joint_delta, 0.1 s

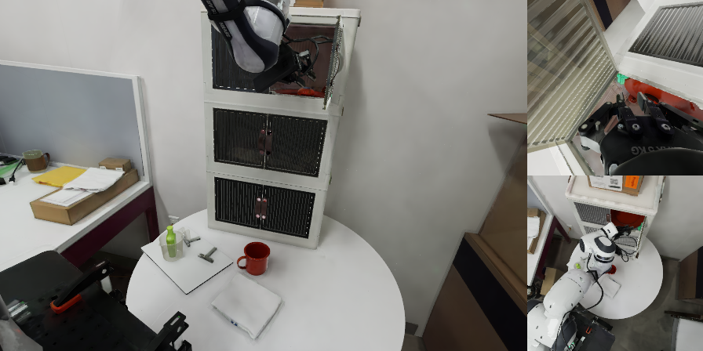R joints -6 23 4 -98 -98 158 70, 810 -52 633, 81 -40 -44, 11 83 -55, 33. Camera 18 -353 685, 80 43 -41, 50 -86 6

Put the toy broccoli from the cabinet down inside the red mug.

R499536500555478497503499
